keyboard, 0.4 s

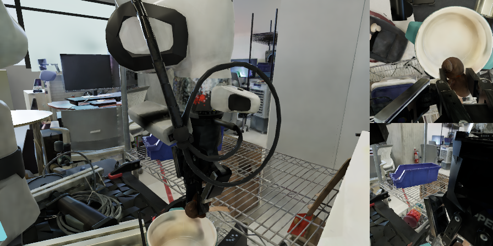R 22 235 349, -2 100 0, -52 -1 86, 31. Camera 352, 0 25 97, 100 0 0

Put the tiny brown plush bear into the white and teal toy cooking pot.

> a1 x31
